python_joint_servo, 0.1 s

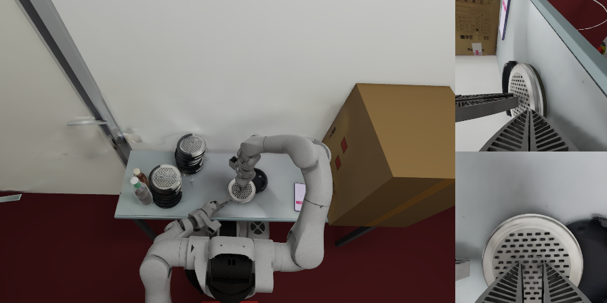R joints 46 -10 -143 -105 148 -45 -12, 403 -64 46, 0 0 -100, 72 -69 0, 25. L joints 132 1 -10 -142 76 -51 -31, 337 5 41, 64 -66 -39, -27 28 -92, 0. Camera -152 25 1295, 53 0 -85, 4 -100 3
right.servo_j([0.807, -0.169, -2.501, -1.827, 2.590, -0.790, -0.208])
right.gripper.move(0.025)
left.servo_j([2.301, 0.014, -0.170, -2.481, 1.330, -0.890, -0.537])
left.gripper.move(0.000)

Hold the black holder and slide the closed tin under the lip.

right.servo_j([0.817, -0.181, -2.501, -1.814, 2.572, -0.814, -0.187])
right.gripper.move(0.030)
left.servo_j([2.303, 0.015, -0.171, -2.477, 1.335, -0.891, -0.528])
